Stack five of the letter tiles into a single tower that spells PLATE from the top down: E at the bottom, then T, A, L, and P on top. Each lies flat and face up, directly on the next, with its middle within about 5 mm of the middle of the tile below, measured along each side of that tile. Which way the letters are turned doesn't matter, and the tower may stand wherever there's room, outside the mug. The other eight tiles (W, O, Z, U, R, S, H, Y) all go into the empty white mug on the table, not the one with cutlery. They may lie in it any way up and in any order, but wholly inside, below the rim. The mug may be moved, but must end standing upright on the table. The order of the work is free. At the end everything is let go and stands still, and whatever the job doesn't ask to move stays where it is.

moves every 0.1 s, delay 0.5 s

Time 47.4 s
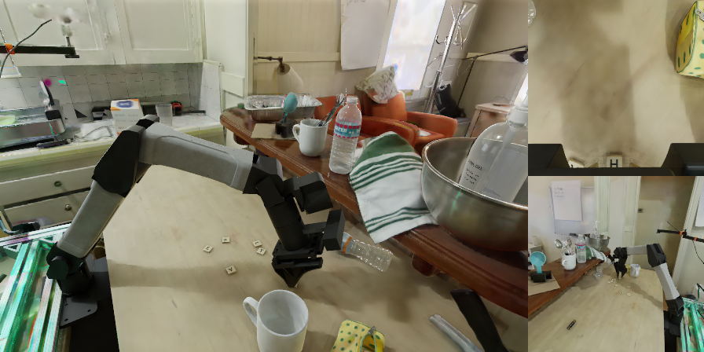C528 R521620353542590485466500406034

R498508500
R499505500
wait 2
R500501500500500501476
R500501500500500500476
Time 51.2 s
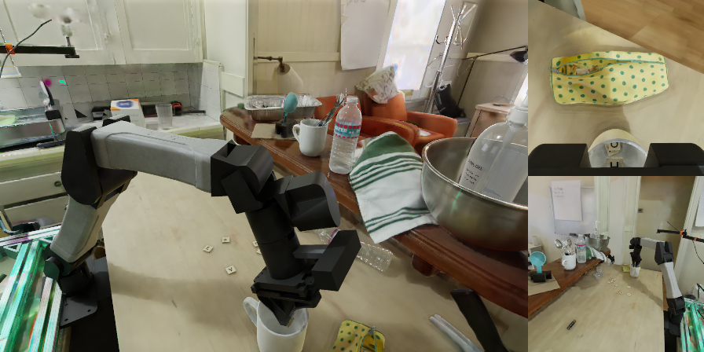C528 R513604319538588472445497417015

R500502498502499499500
R499503498
R499501498
R499501498
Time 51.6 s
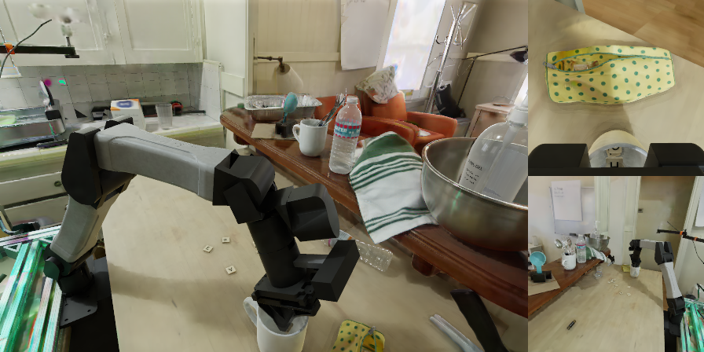C528 R513607319537589473445497417015

R499501498
R499501498
R499501498
R500500498
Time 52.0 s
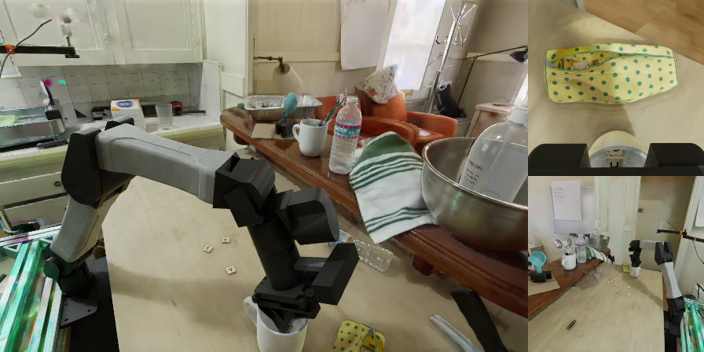C528 R513608319537589473445497416015

hold
hold
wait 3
R500499499500500500514
R500499499500500500508
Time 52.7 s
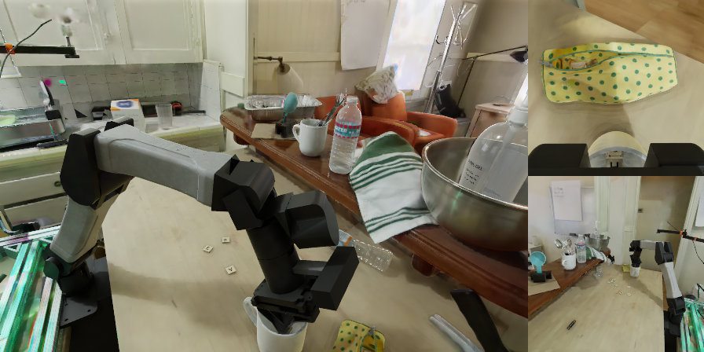C528 R513608318538589474445499416015

hold
hold
hold
hold
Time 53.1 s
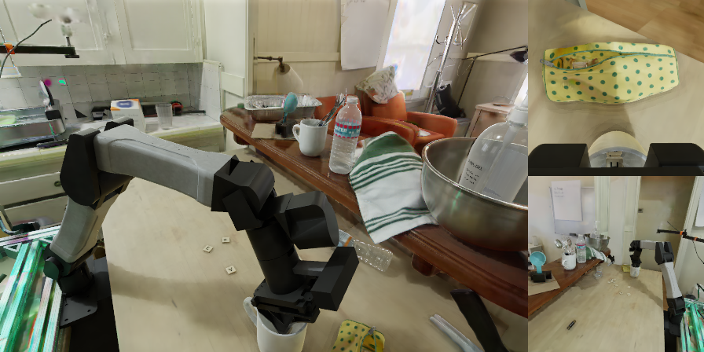C528 R513608318538589475446499416018

R500486500498500497500
R500472500497500494500
R505460499497500492500
R509447499496499490500
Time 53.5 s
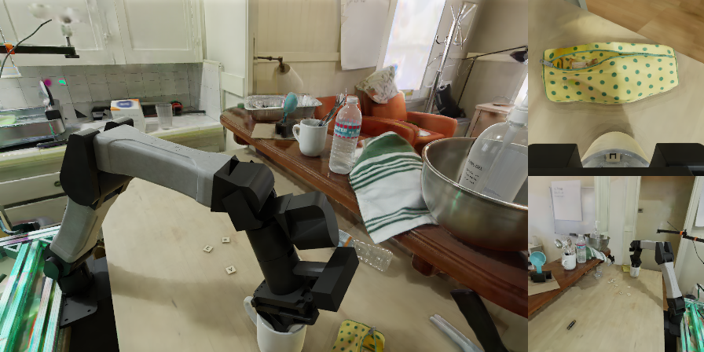C528 R513608318538589475446499416022

R510435504496497490500
R507436509496495492500
R500457522498492497500
R497480535499489501500
R496495534500490503500
R498500538500489502511
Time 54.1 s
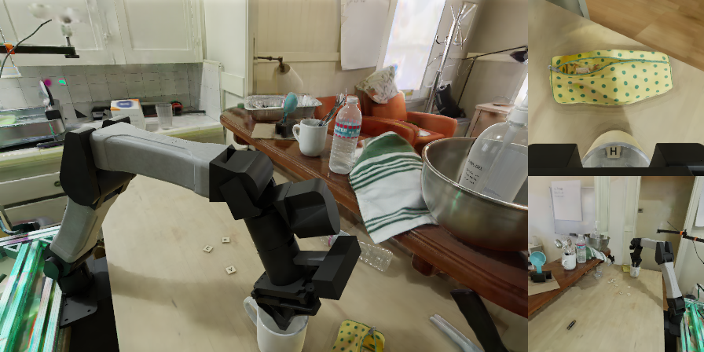C528 R514598318541587474446500416022

R495503539500488502511
R494503544500487501506
R495490534499490498500
R497484535499489495500
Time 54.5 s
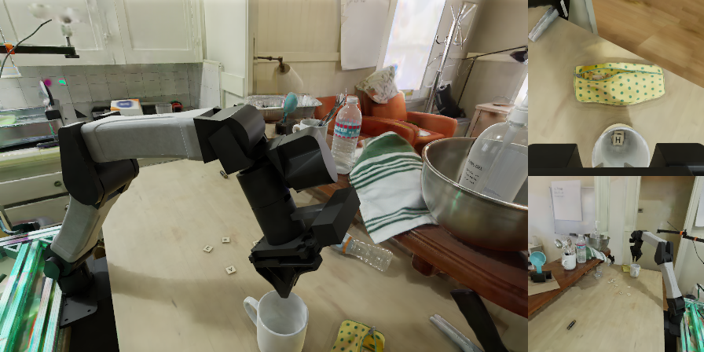C528 R513589325544587476453499412022

R498488537499487495500
R497492540500486496500
R499496544500484496500
R500498544500484496500
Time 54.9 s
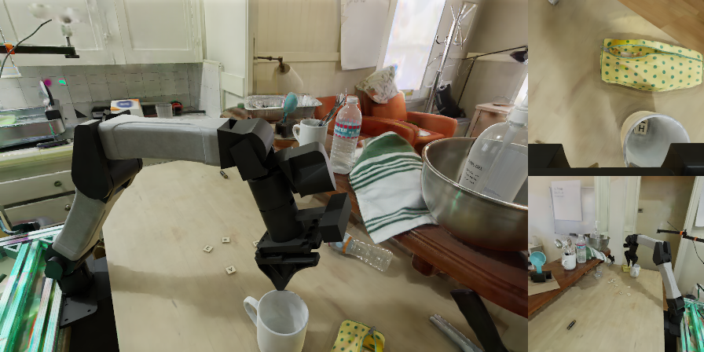C528 R513597336539590483464498407033

R499496537500486496500
R499496538500487497500
R501497539500487496500
R501497535500489496500
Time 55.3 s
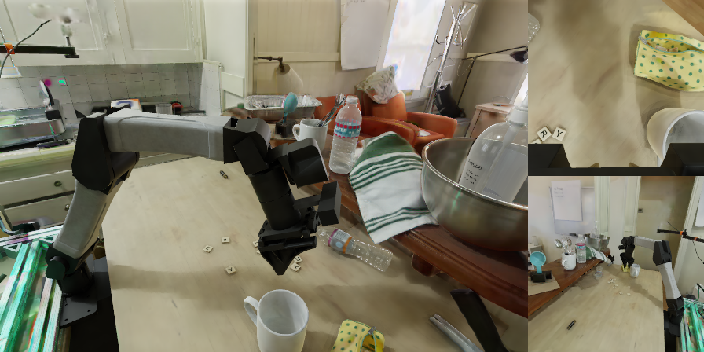C528 R513602348541591489478498403033

R499502534500492497500
R499504529501494498500
R499505526501496498500
R500503521
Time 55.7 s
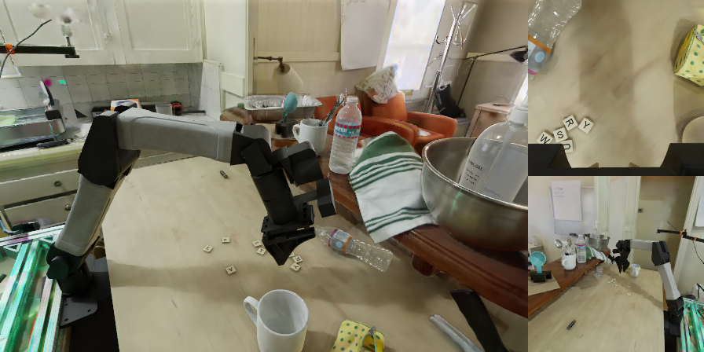C528 R514606358542591494489498401033

R499506517
R498508513
R497510511500501501500
R496509510
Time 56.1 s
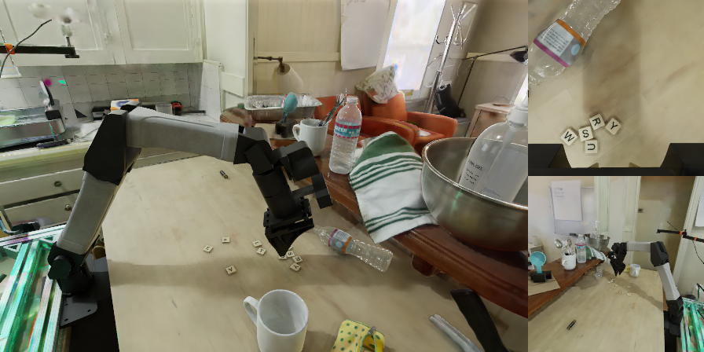C528 R515609367543590498498499400033

R498508510
R498510509
R497511509
R497512508
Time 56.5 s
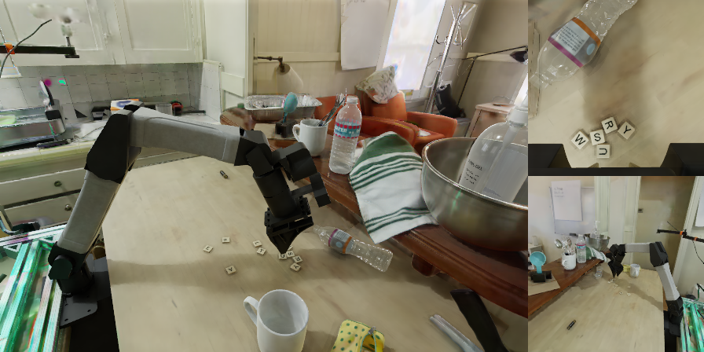C528 R515612370543590499499499400033

R497509507
R497506506
R497504505
R498503505
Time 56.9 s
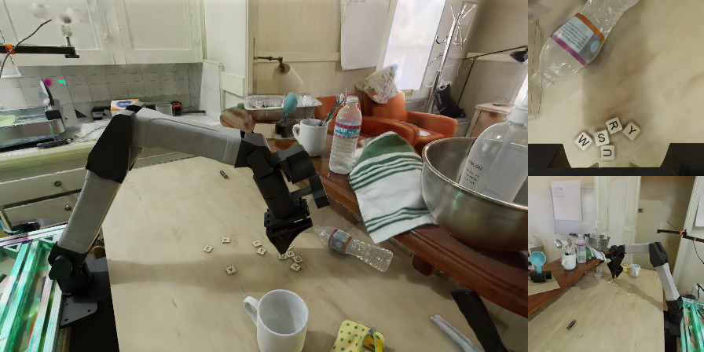C528 R515613372544590499499500400033

R498502504
hold
hold
hold
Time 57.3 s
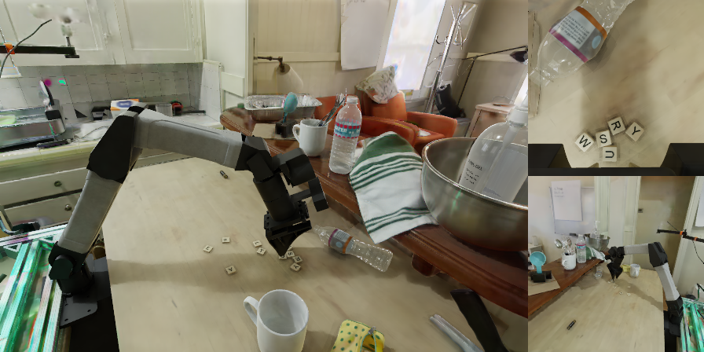C528 R515615373543590500499500400033

hold
R500498500
hold
hold
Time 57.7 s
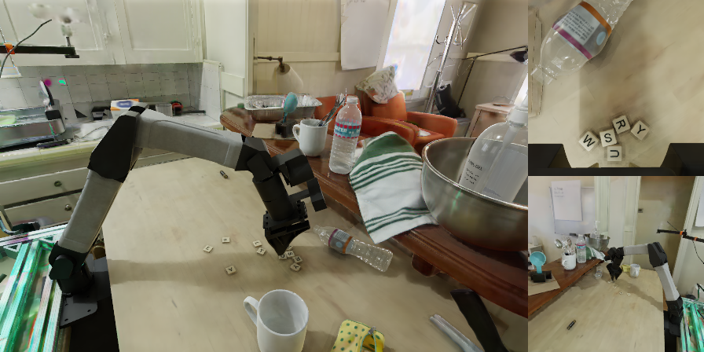C528 R515616374543590499499499400033

R500498500
hold
R500498500
R502503501
R503506501
R502509501
R501511501
R500510501
R500511501
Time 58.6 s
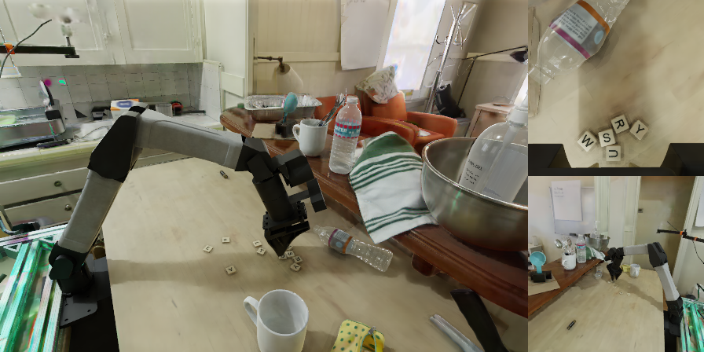C528 R515616374543590499498499400033

R500514501
R499517501
R499515501500499503500
R498513501500499503500
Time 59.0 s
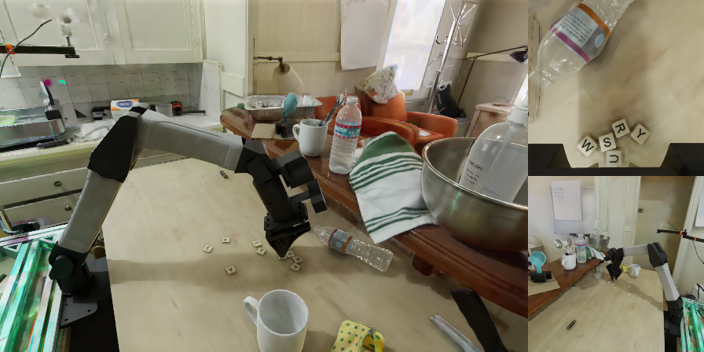C528 R516617374544590499498500400033

R498510501
R499508501
R499507501
R499507501
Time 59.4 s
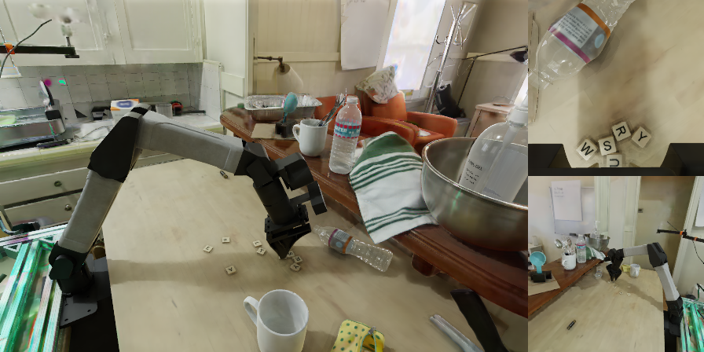C528 R516619374545590499498500400033

R500506501
R500504501
R500502501
hold
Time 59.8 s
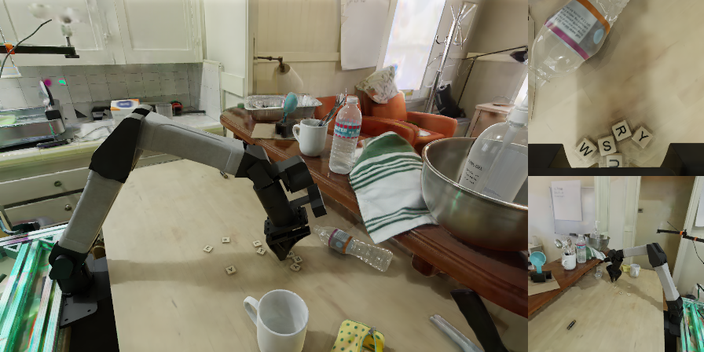C528 R516620374544590499498499400033

hold
R500500501500500500476
R500500501500500500476
R500500500500500500490
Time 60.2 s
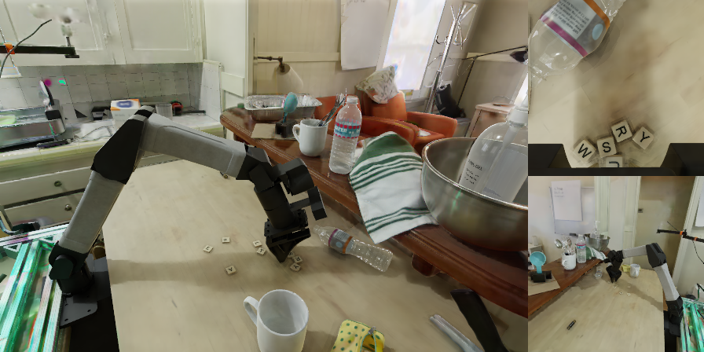C528 R516622374543590499498499400033

hold
hold
hold
R505484501501500496505
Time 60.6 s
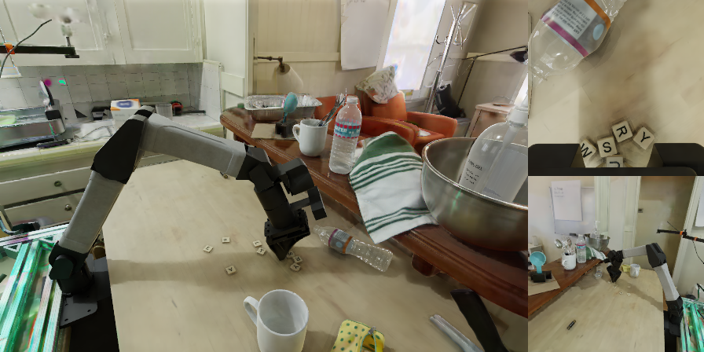C528 R516622374543590499498499400015

R509469502501500491500
R511452492501501489500
R512435483501503487500
R509423466501504487500
R508431470501503487500
R504432459500504487500
R500442457499503490500
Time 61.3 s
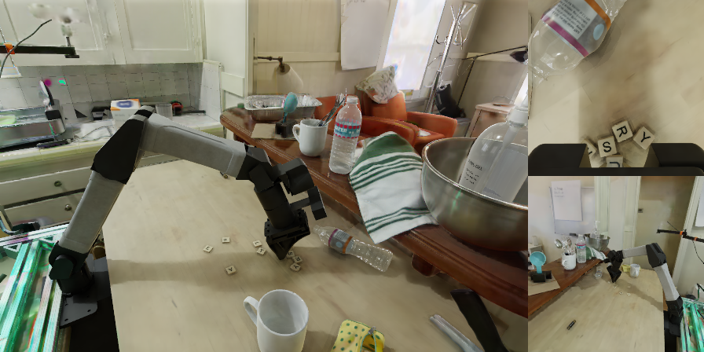C528 R516621374543590499498499400015

R497447456499503492500
R498449456499503491500
R499451455499502492500
R499453455499501493500
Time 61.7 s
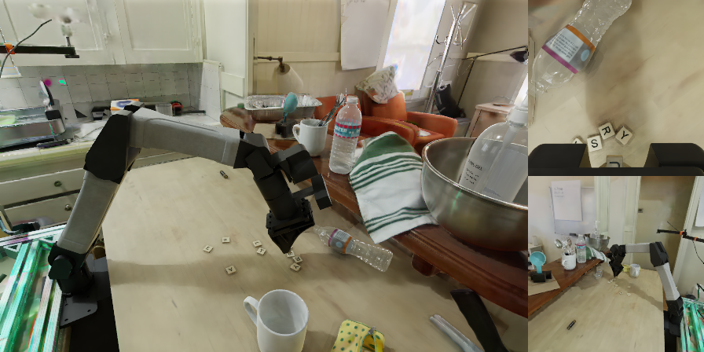C528 R518609366548588497494500400015

R501457458498501493500
R501463458498501494500
R499469458499501496500
R500473456499501496500
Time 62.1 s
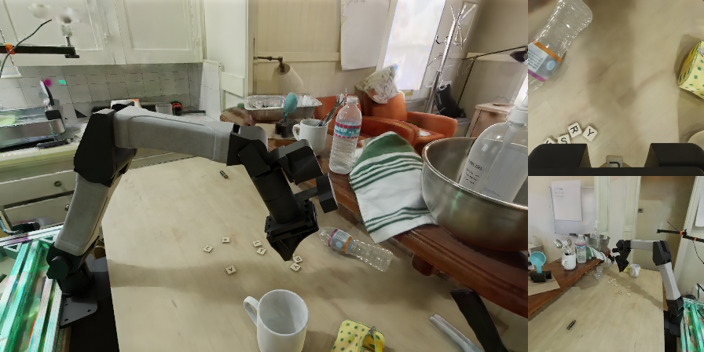C528 R516603353546588495490499400015

R501480466499500497500
R496486466499498499500
R493490463500497501500
R494492468500497501500
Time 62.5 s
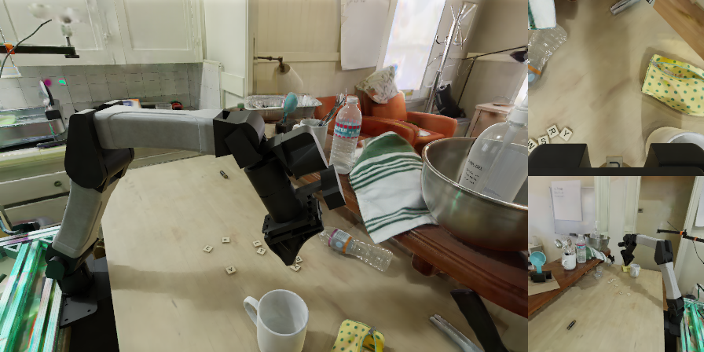C528 R516592340550586493487499401015

R494501468500497500500
R493510472500496501500
R496521483500496501500
R498528490500497501500
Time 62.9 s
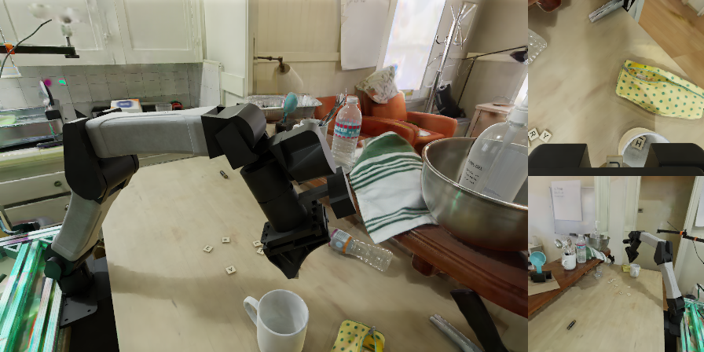C528 R515589329548587493487499401015

R496526496
R496512497
R497500497499499497500
R497494497499500496500
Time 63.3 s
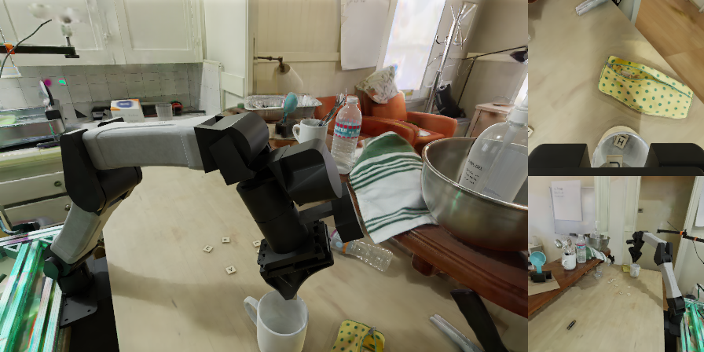C528 R515593320547588494489499401015

R497490496498500496500
R497487496498500496500
R497486496498500496500
R496489495498500496500
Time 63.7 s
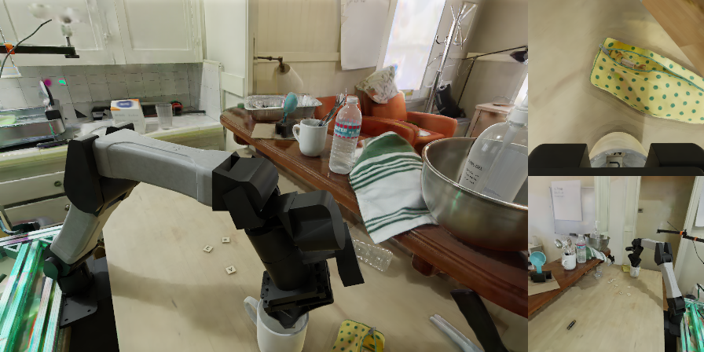C528 R514607320542590496491500400015

R495492495499500497500
R495494495
R495494496
R494493496
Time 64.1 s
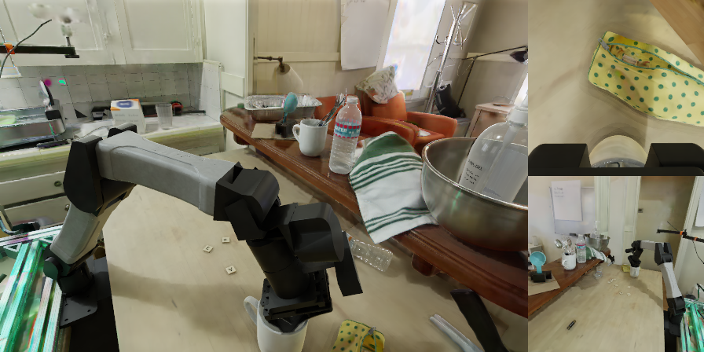C528 R515610320543590496491500400015

R495492495
R494492495
R494491495
R495492496
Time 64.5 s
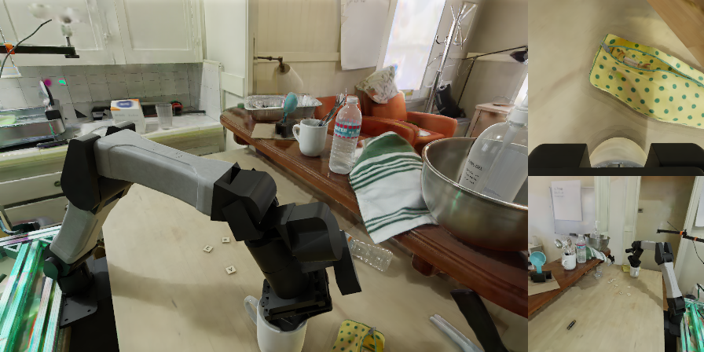C528 R515610320544590496491500400015

R496492497
R497492497
R498492497
R499492497
R500492498
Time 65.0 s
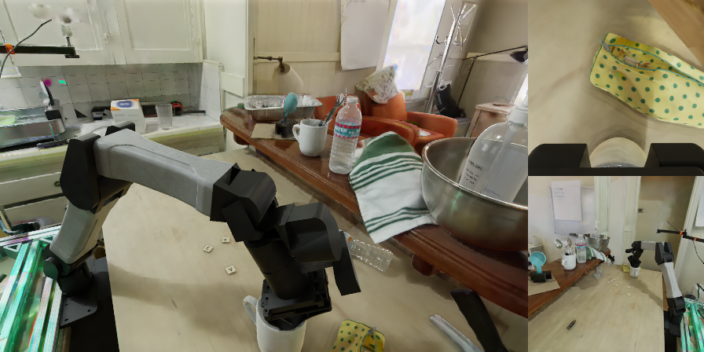C528 R515610320544590496492500400015

R500493499
R501494500
R501496500
R501498500
